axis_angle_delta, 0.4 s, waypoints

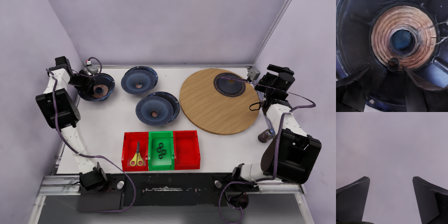R 425 -514 272, 90 -38 -23, 20 -12 97, 70. L 509 460 75, 48 -29 -83, -64 -76 -10, 45. Camera -112 10 856, 51 -1 -86, -1 -100 0

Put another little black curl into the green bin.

right position: 0.0 0.0 0.1; rotation: 0.15 0.31 0.94 0.5; gripper: 7.0
left position: -0.5 -0.7 -1.6; rotation: -0.89 0.41 -0.19 2.8; gripper: 4.5
